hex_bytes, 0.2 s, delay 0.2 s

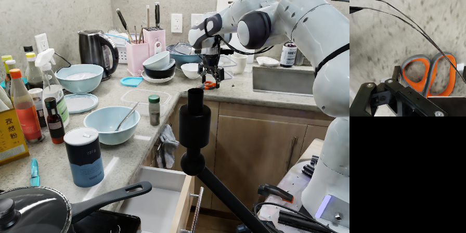R 178 516 1268, 6 100 3, 67 -2 -75, 86. Camera 523, 0 48 88, 100 0 0

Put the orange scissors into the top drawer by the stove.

8017FC7FA800800800062
